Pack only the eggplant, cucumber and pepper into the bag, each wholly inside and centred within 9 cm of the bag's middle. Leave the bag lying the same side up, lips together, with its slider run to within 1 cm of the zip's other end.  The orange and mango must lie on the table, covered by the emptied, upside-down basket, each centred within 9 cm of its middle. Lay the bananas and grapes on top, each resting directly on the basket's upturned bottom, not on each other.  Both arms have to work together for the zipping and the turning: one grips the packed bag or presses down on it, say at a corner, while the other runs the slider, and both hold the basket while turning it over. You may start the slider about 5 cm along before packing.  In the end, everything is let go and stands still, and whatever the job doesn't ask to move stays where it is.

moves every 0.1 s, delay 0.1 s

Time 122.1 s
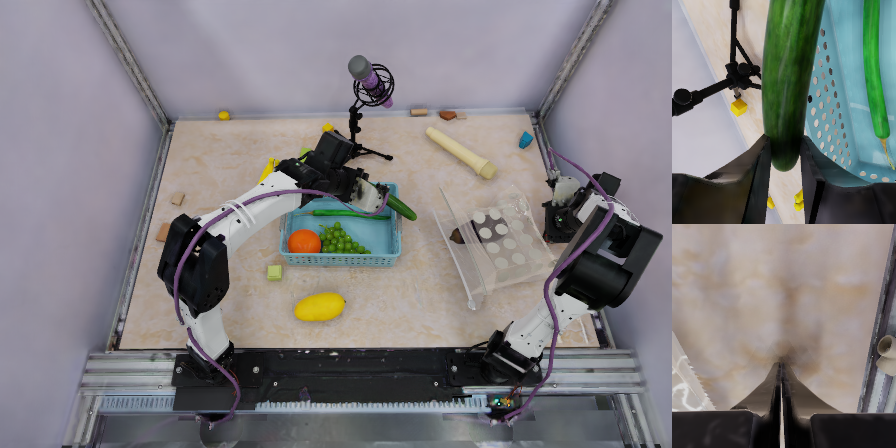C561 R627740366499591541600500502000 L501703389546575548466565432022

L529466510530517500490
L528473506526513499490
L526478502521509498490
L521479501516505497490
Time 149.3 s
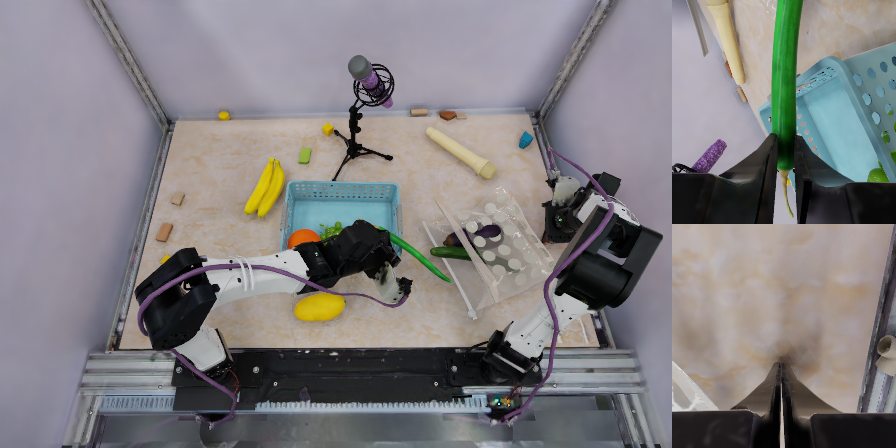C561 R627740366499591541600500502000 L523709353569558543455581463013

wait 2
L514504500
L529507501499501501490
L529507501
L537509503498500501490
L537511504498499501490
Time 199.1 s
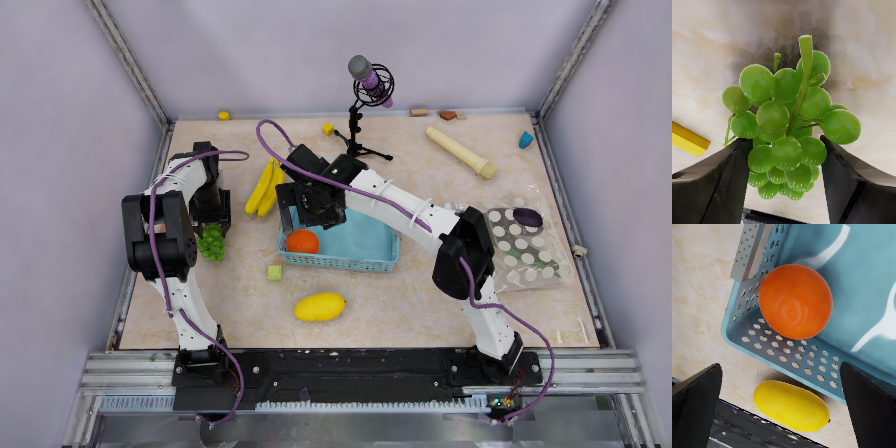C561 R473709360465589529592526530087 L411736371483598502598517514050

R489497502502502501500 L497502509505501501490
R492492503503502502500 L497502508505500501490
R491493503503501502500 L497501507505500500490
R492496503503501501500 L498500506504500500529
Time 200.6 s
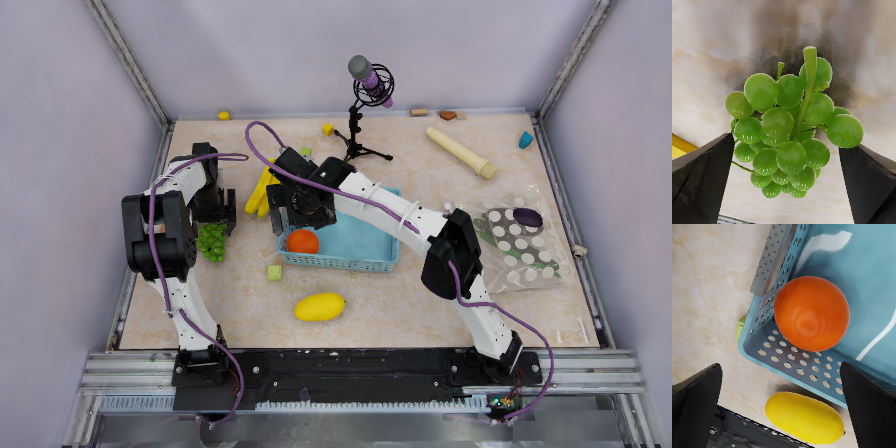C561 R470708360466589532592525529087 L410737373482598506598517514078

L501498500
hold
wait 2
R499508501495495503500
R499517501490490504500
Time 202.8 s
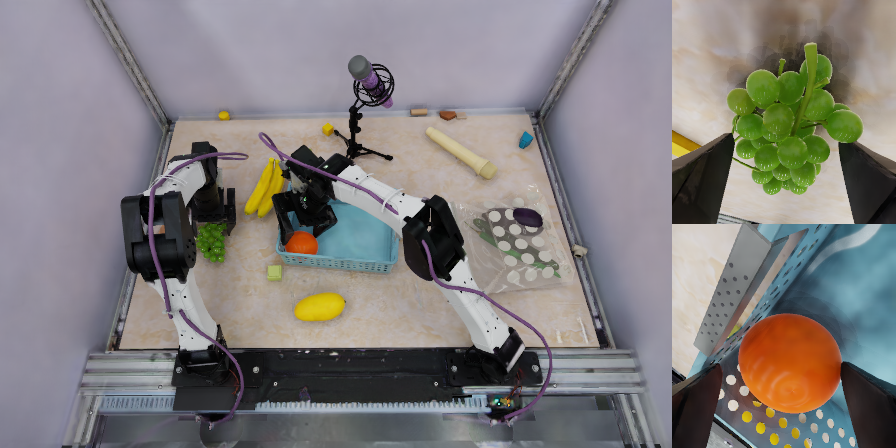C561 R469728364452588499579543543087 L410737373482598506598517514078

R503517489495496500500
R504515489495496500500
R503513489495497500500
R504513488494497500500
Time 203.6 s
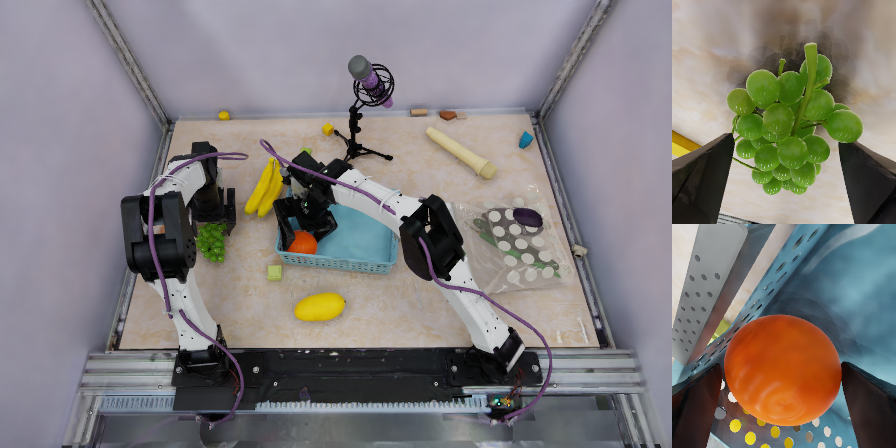C561 R470733361452588494578546544087 L410737373482598506598517514078

hold
hold
hold
hold
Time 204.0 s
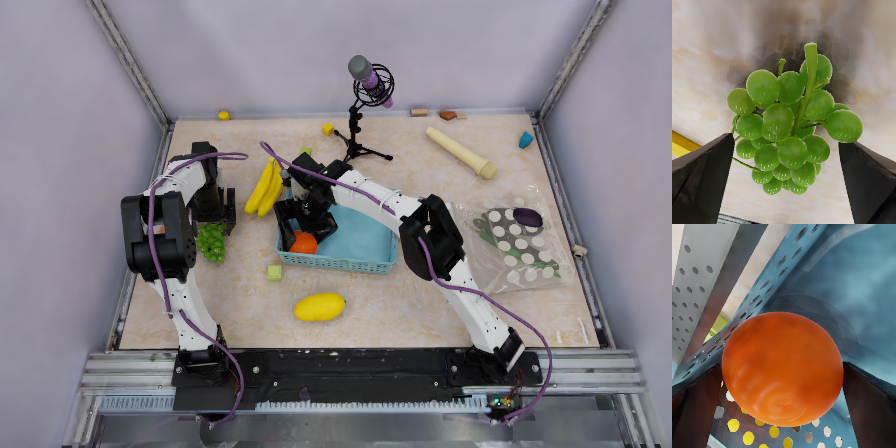C561 R470733360452587493577546544087 L410737373482598506598517514078

R501500501500500499460
R501500501500500499460
R501500500500500500460
R500499500500500500460
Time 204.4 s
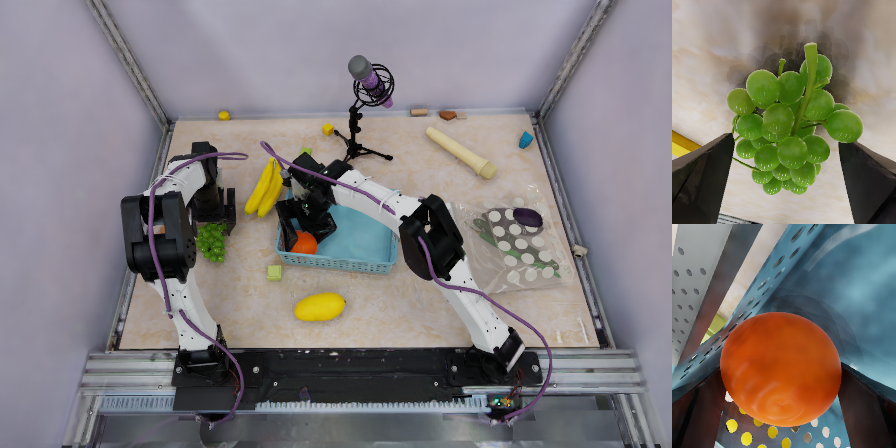C561 R470733361452587493577546544078 L410737373482598506598517514078

R500499500500500500460
R500499500500500500460
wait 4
R504485502
R507470503
R509460504501504499490
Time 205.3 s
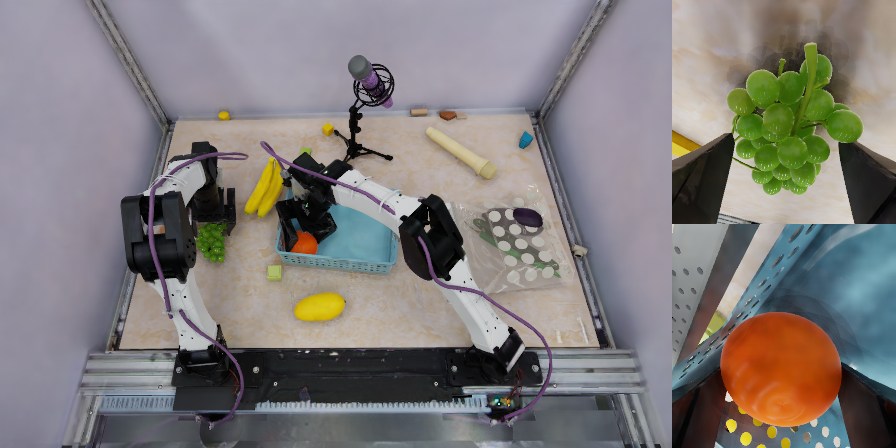C561 R471732361453588492578546543078 L410737373482598506598517514078

R509455504503507500490
R511461501504514498490
R512460499507521498490
R512457500510527498490
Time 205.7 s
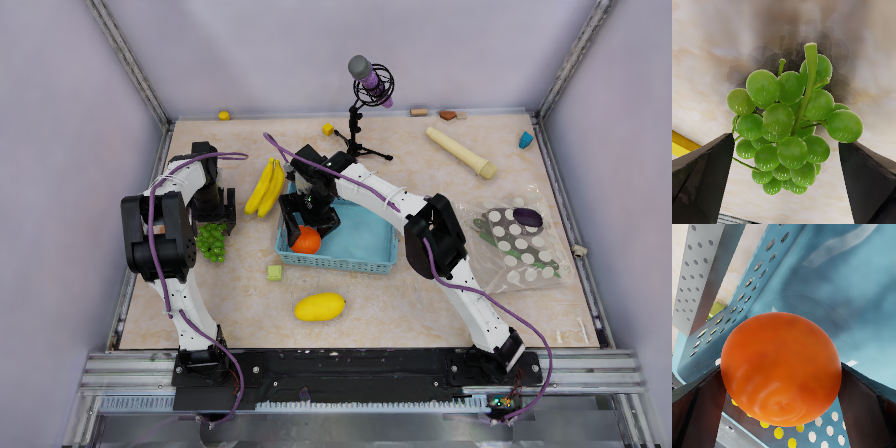C561 R475727361456590495583542537077 L410737373482598506598517514078

R508456503513530499490
R502458507514531500490
R500464505514531500490
R502469504513531499490 L500481500500500500506
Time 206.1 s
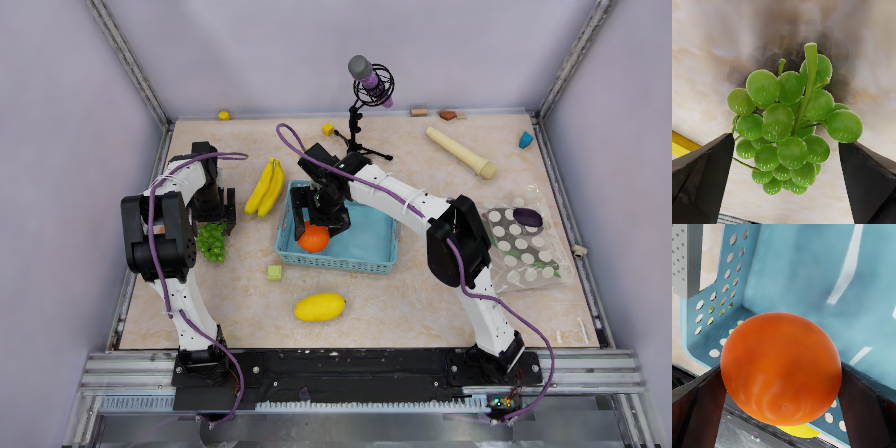C561 R478719360461591513591536519077 L410737373482598506598517514078

R505470505513532499490 L500462500500500500506
R506468506513533499490 L501449500501502500500
R508466506514533500490 L503445496501503500500
R516467496512529501490 L508456491504513500494
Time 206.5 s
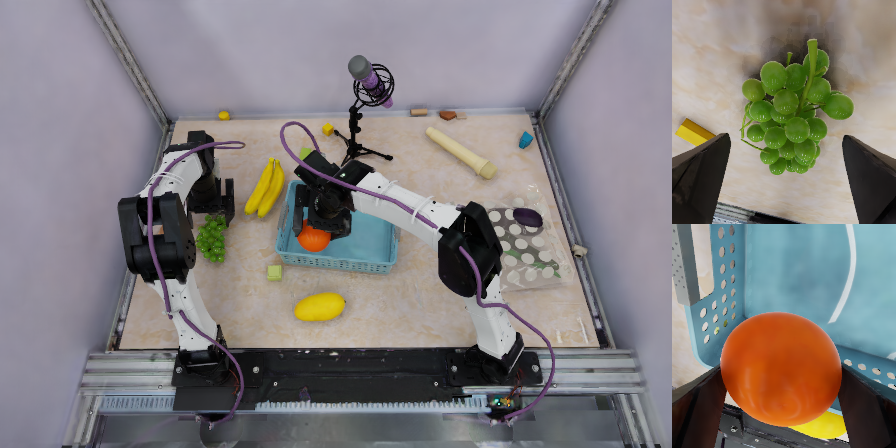C561 R480715360471591528595531497077 L410726376482598509598517514084

R526471485509525503490 L512467489507523501494
R539475469505518506490 L517479490510531501491
R545476459502513510490 L520486495512536501495
R547477452501508513490 L519490504515537501491
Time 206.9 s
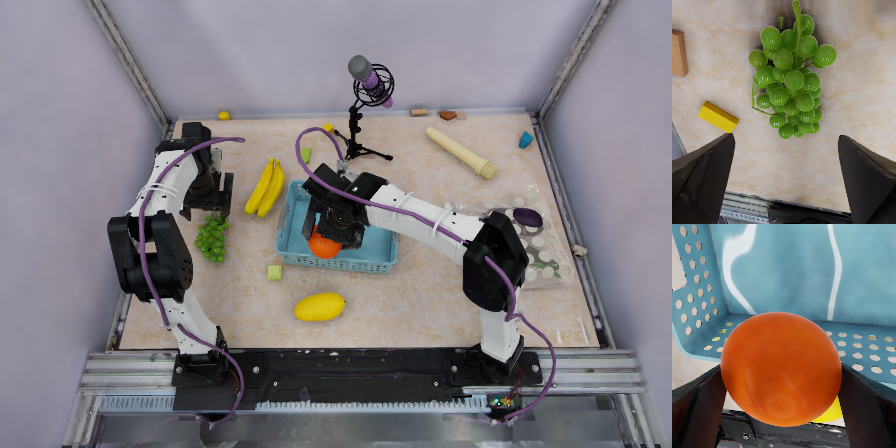C561 R492713350477592533594530482077 L414716372485597521599516494074

R545479449500505515490 L518492509517538502494
R541486449498503516490 L518492511518538502491
R538492450496502515490 L519490513519539502494
R527508460497502513490 L520488515520539501490
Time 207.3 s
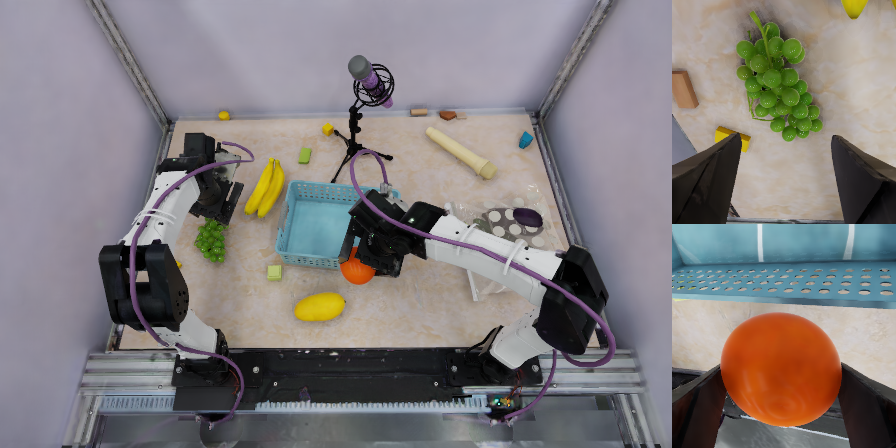C561 R509710332469590530590538479077 L419713372494593537592520465064

R518522470498502510490 L521488514520539501494
R508539483500503507490 L523489513520539501491
R500549492501503505490 L524488513520540501494
R494544499503503506490 L525488513520540501491
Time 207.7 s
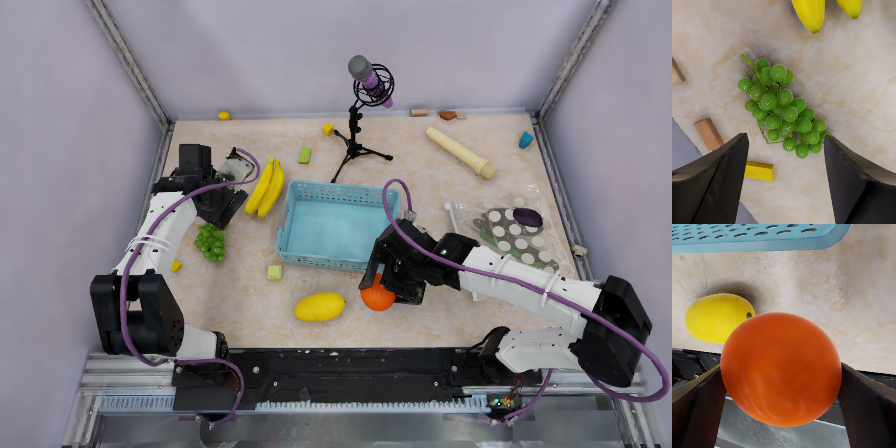C561 R517722322467591525589539477077 L424709372509586551575527440053

R489535504504503507490 L526488513520540501494
R486525506505502508490 L526488511521540501491
R487519507505502507490 L526488510521540501494
R488510506504502506490 L524487509521540500491
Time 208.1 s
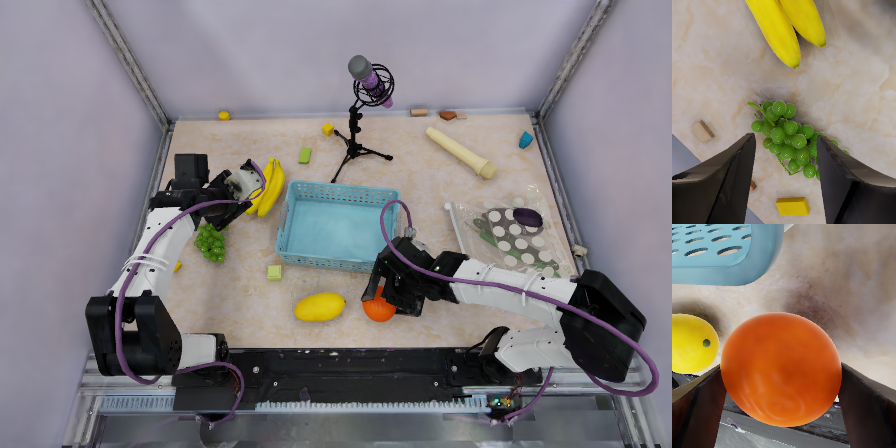C561 R517733322465590526588541476077 L431706373529577556550538422043

R490503505504502505490 L524486509521540500494
R492499504503502505490 L525487508521540500491
R494499502502502503490 L526488506521541500494
R496500501502502502514 L527488504521541500491
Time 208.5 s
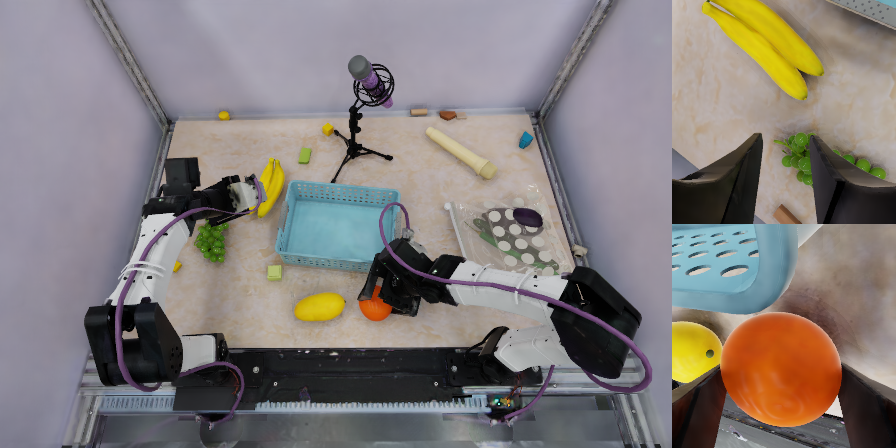C561 R516734323463589528587544477077 L436702375548568555522551417032

R497500501502502502511 L527488502521541499494
R498500501502502502510 L522493501515531499500
L516497500509521498500
L511499500505512498500
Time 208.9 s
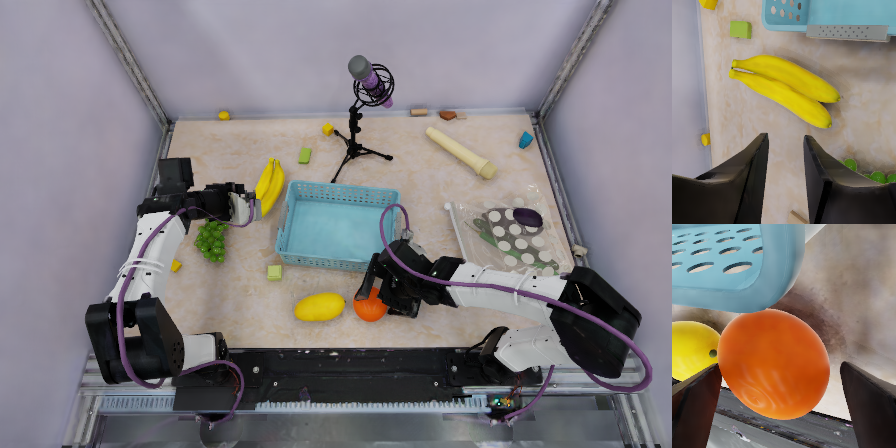C561 R515734322461588528586545476087 L441699376563561549498564423027

R500498502 L507500500502507497500
R501498502 L505501500501505497500
R501498501 L504501500500504497500
L503502500500502498500
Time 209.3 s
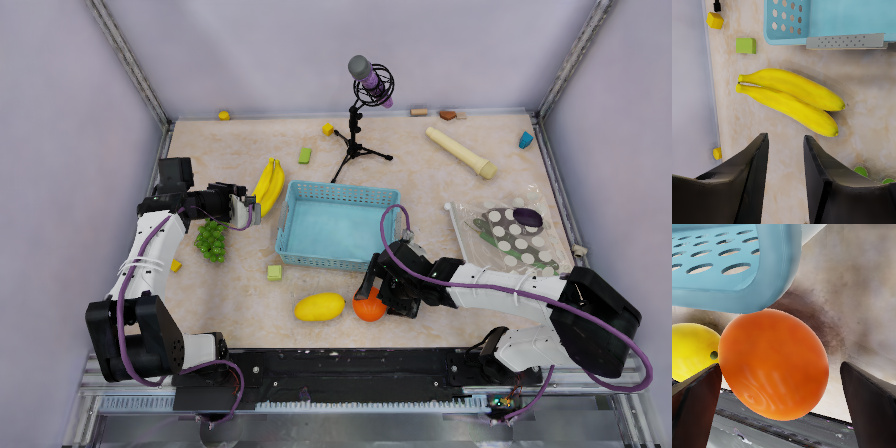C561 R515734323461587530586546476087 L442699376566559547494566425027

L502501500
hold
hold
hold
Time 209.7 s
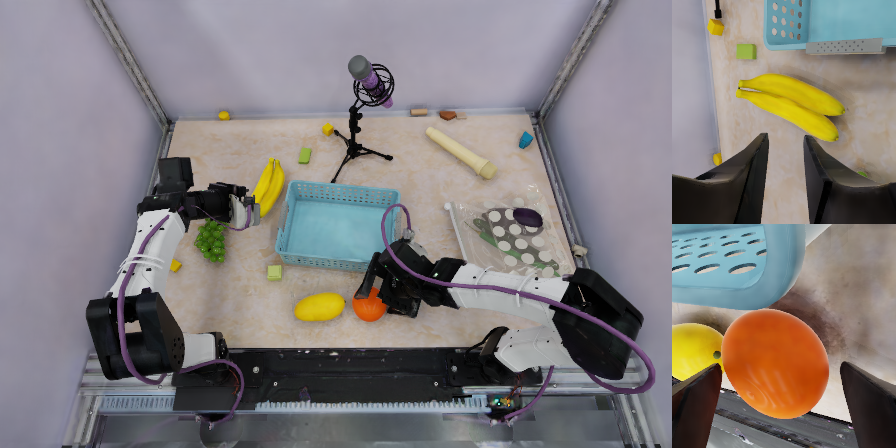C561 R515734323461587530585546476087 L443699375567558546494566425027

hold
R505488496
R509475493
R512462491
R512455490
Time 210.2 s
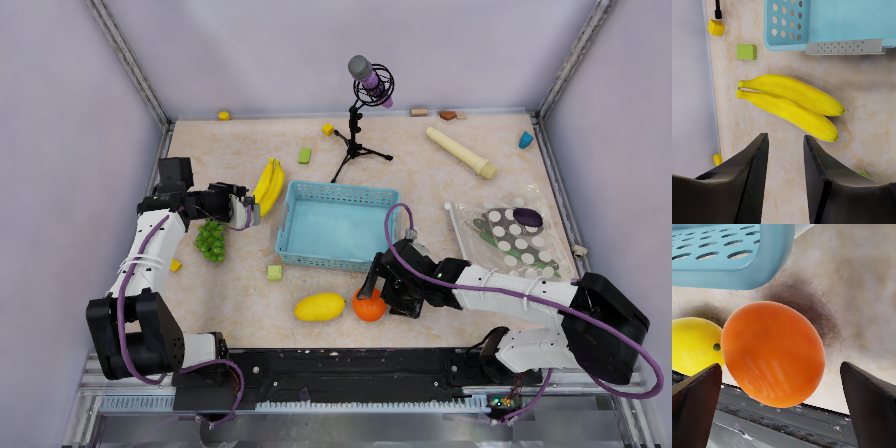C561 R517730321461587531585547477087 L443699375567558546494566425027

R510447492
R511445491498500498500
R513442491497500497500
R514441490497500496500
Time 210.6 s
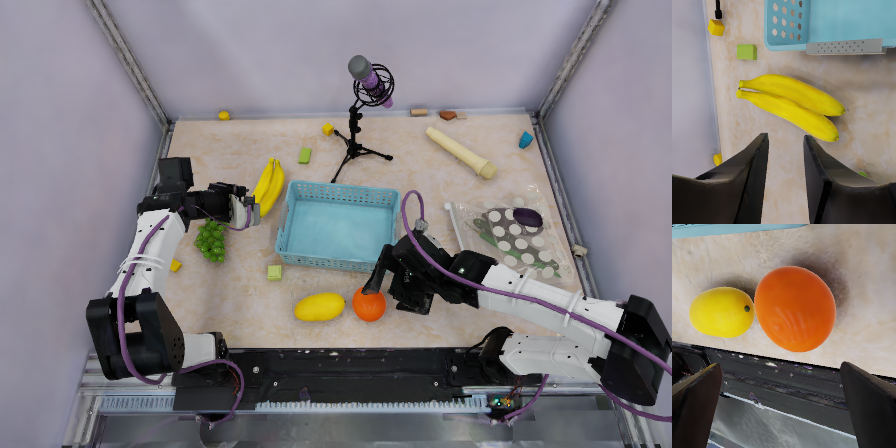C561 R519713320458585532584549478087 L443698376567558546494566425027

R509457499503487497495
R504474509509475498495
R502491518517465498492 L500502500
R499495525522459500495 L500502499
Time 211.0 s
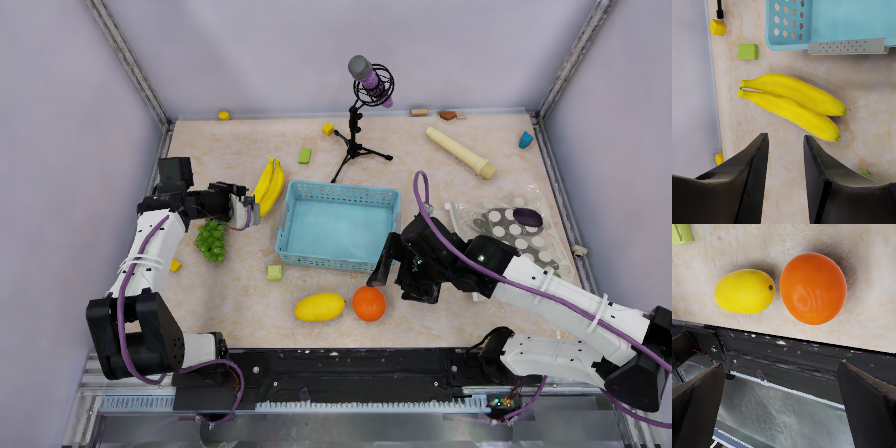C561 R521703322456584531587548491081 L443698376567558547494566425027

R494495530528455502492 L499502499
R492497533531454504495
R495501533534455503491
R497504534537456502494
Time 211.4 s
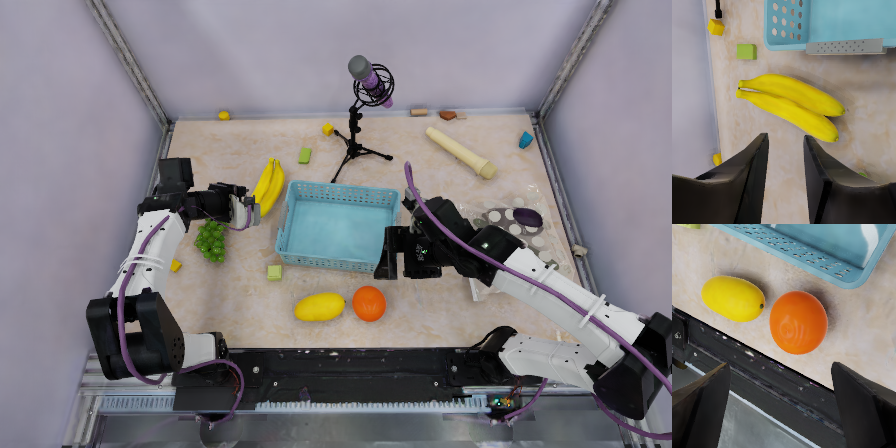C561 R523703331445576534583545534072 L443699376567558546495566425027

R498502535540457501491
R499500536542459501495
R500499536544461501492
R502499536546463501495
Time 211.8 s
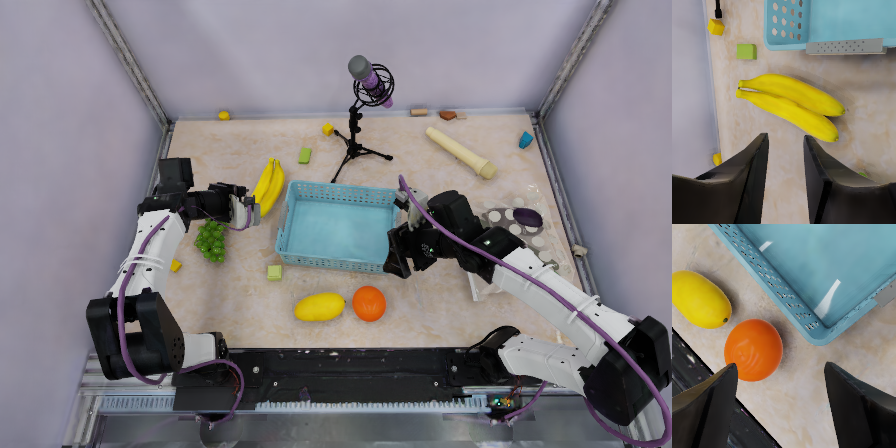C561 R526707341434566537565526571063 L443699376567558546495566425027

R503497534548464500492
R503493534550466499495
R503489532552467498492
R504487530553469497495
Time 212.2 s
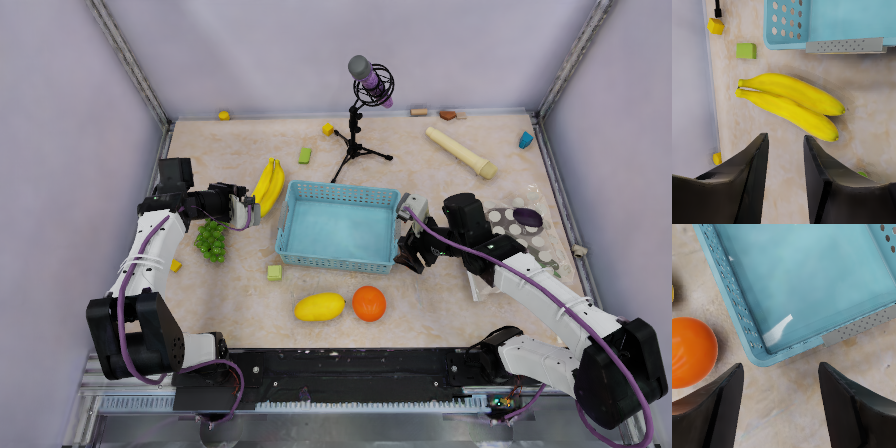C561 R530712350426554540543492590054 L443699376567558547495566425027

R505486527554470496491 L502503499505504498500
R506486525554472495494 L505507498511508496500
R506485521555473494491 L507509498516511494500
R507484518555475493495 L508502500522514492500
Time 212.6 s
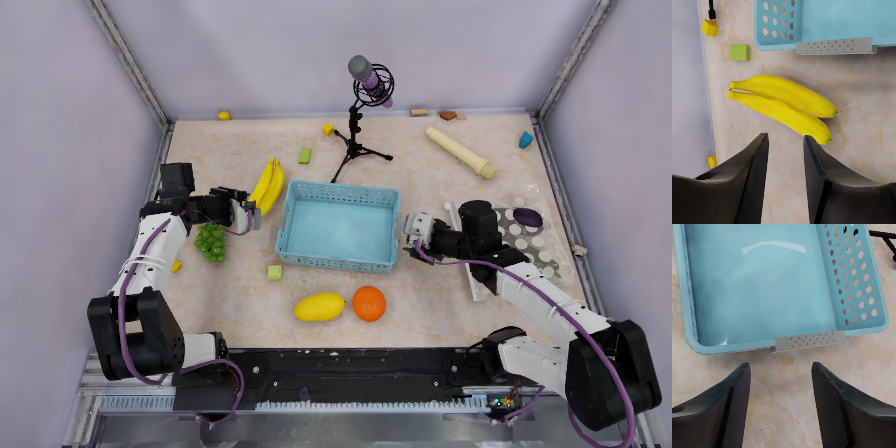C561 R535713357421542545522451584044 L443705374569557545494567426027

R507485513555476491492 L510494504527515491500
R507486510555478490495 L511490504529516491500
R507489505555479489491 L512490504530517491500
R507490501555480488494 L512489503530517491500
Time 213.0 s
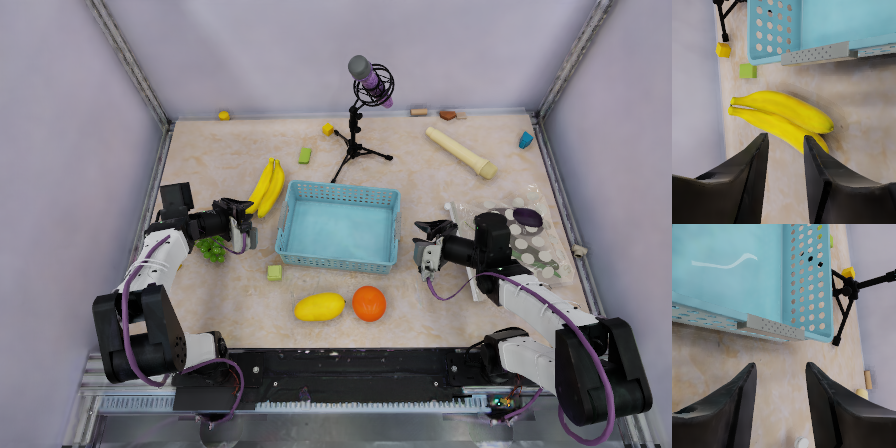C561 R539714360417530547502417556035 L444709373577543547493579439027

R497495503543484492500 L512492503529517491500
R488499505531487496500 L511496501528517491500
R480502508520490499500 L511497501528517491500
R479504509515493500500 L510496500528517491500
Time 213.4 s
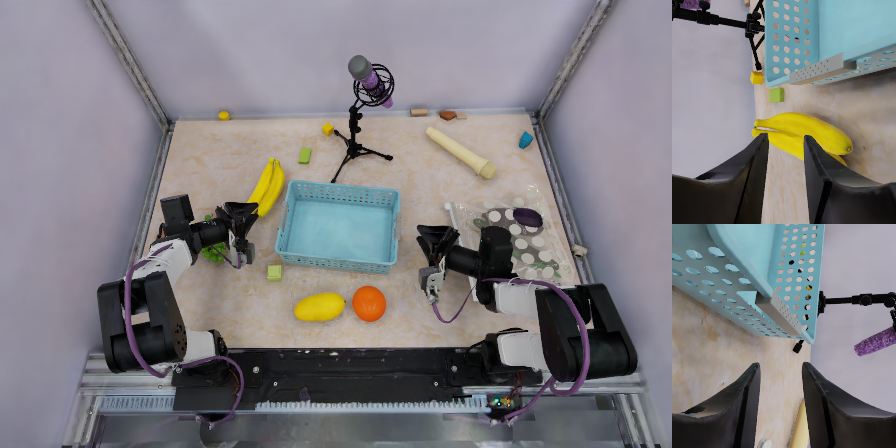C561 R539720360415524546491406533031 L447711372586527544493590458027

R484497507513495501500 L508492500523513494500
R492492506511498501500 L505487500518510496500
R498488505509499502500 L503484500513506498500
R498489503506498501500 L502488499509505498500
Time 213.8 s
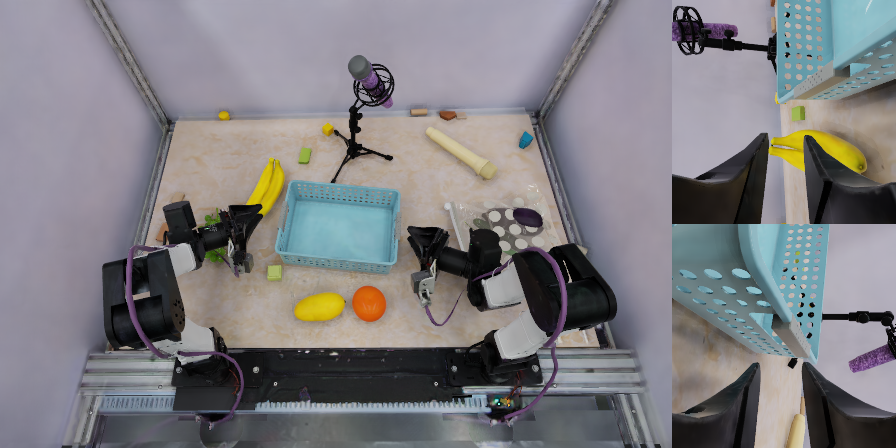C561 R536720362413521545490404525031 L449711373590517539494596473027

R498494501503498501500 L501492499505503498500
R498498500 L501495498503503498500
R498498500 L500497499502502499500
R498498499
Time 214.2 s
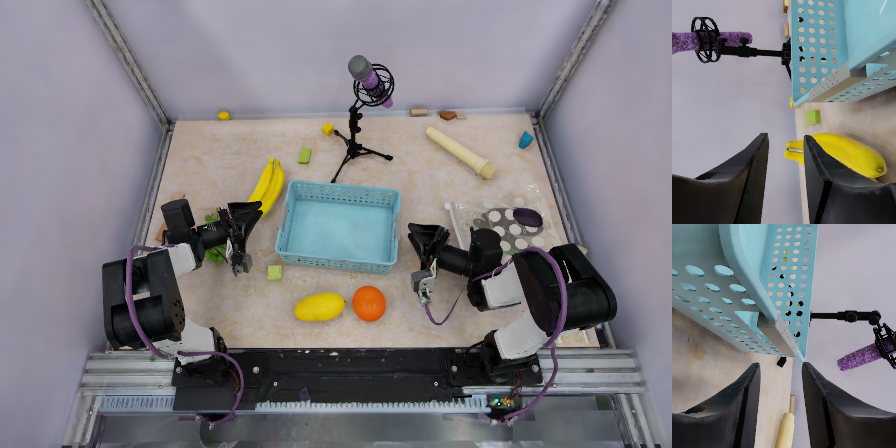C561 R536719362413519546491403523031 L449709372591514538494597478027

R498499499
R498500499 L500502500
L500502501
L499502501
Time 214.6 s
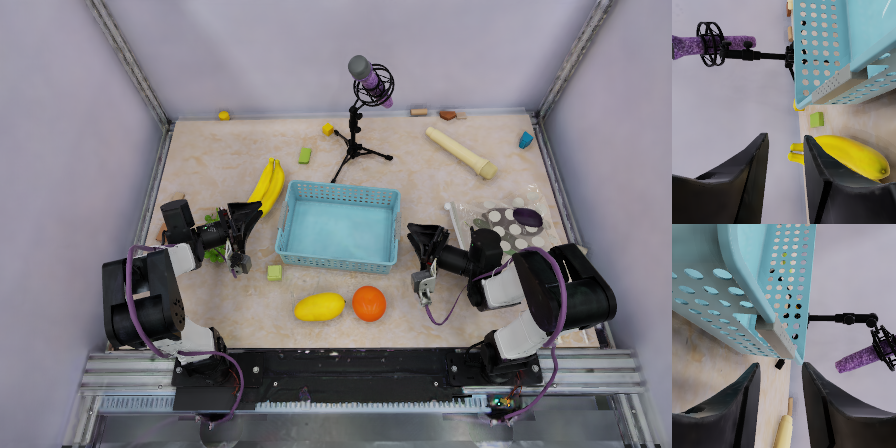C561 R535719362412519544491403523031 L449708372592513537494598479027

hold
R500498501
R500498502
R500499502 L500499501
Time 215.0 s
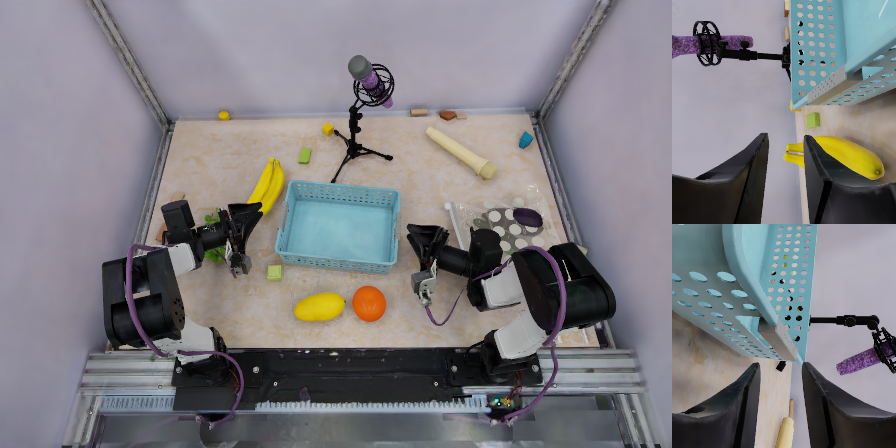C561 R535719362412519544491403523031 L449709372592514537495597477027

L500499501
R500499502 L500499501
hold
hold
R500499501
R500498501
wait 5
R495500506500497500500
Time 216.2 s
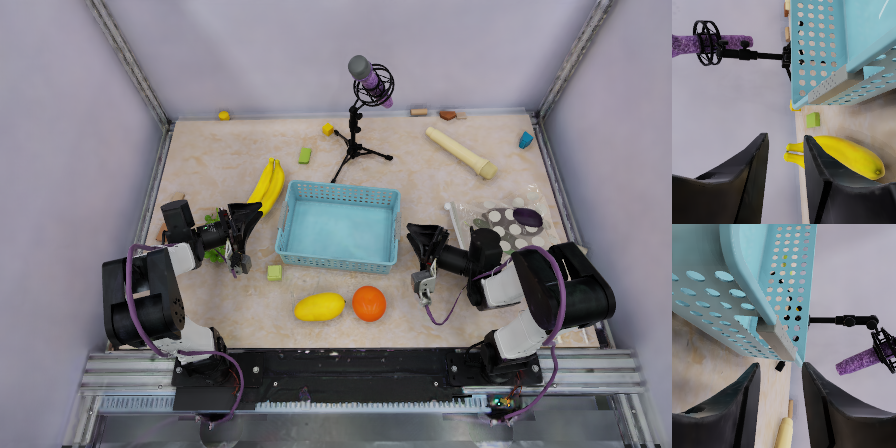C561 R535719362412519544491403522031 L449709372592514537495597477027

R491501510500495500500
R490503510500495500500
R489509504497496499500
R488511499497497499500
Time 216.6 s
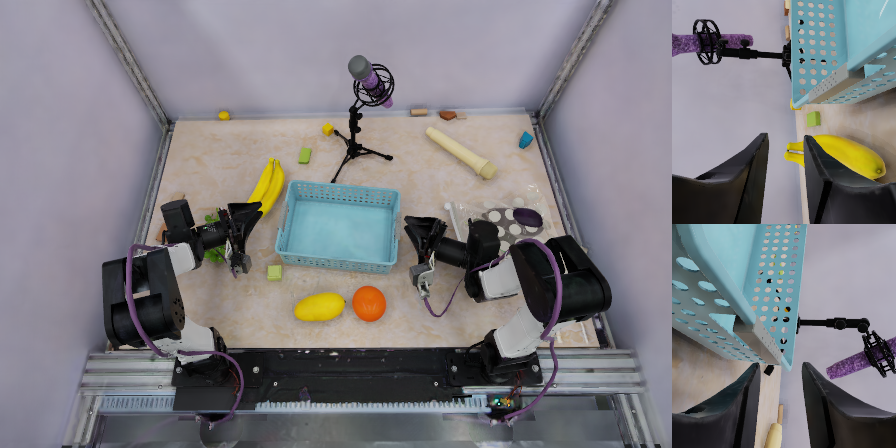C561 R533718366411517542490402520031 L449709372592514538495597477027

R487508499498497500500
R492508500
R494506503
R494504504
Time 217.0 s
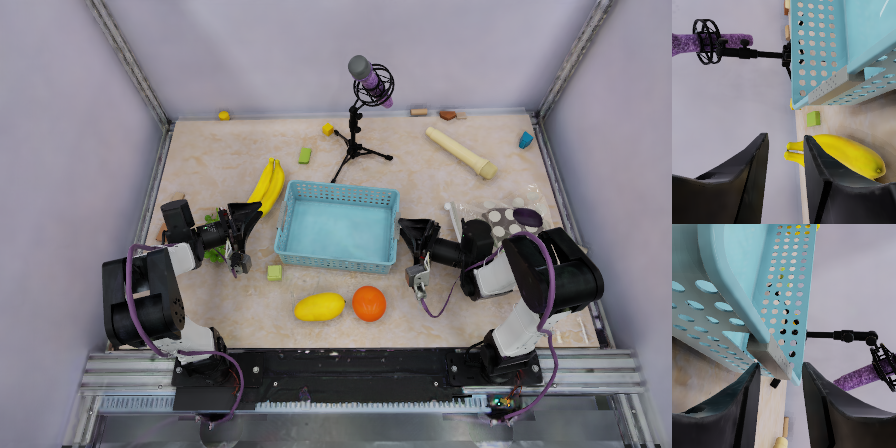C561 R530719365410518539489403520031 L449709372592514538495597477027

R492503505
R492503505
R495502504
R498502504498503500500
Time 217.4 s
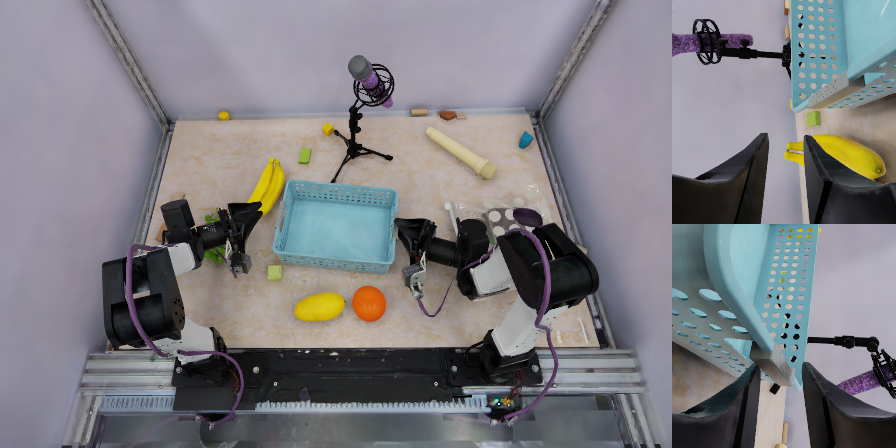C561 R528720366409518538489403520031 L449709372592514538495597477027

R500502503498503500494
R500502503498502500494
R500502502498502501488
R500502502498502501488
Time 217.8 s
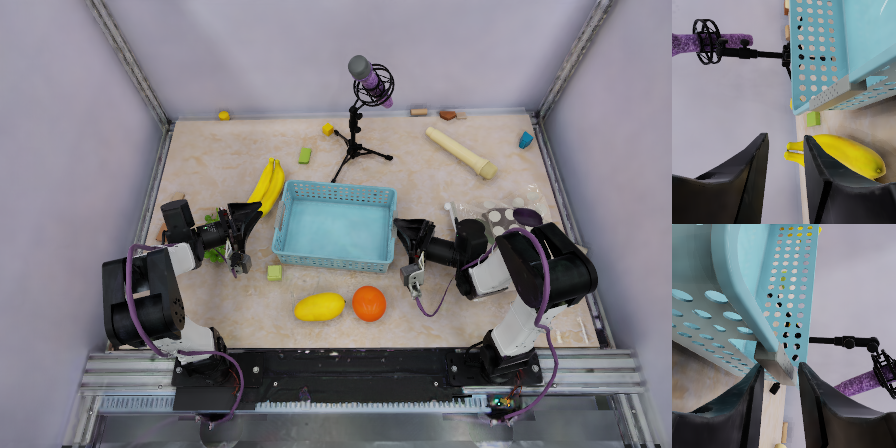C561 R528720367410518539489403520023 L449709372592514538495597477027

R500502502498502501488
R500500501499501500490
R500501501499501500494
R501501500499500500494
